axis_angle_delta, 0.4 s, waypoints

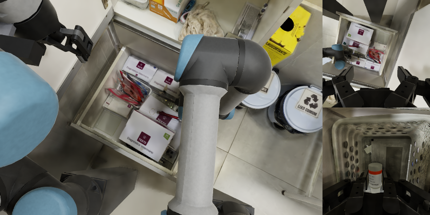R 476 -112 -398, -6 -19 -98, 31 93 -20, 23. L 327 229 341, 0 0 -100, 2 100 0, 79. Camera 151 2 758, 23 4 -97, 17 -99 0

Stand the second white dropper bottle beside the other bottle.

right position: -0.6 0.8 4.7; rotation: -0.81 -0.58 0.11 0.4; gripper: 0.0
left position: -0.1 0.1 0.0; rotation: -0.18 0.97 -0.15 0.3; gripper: 8.0
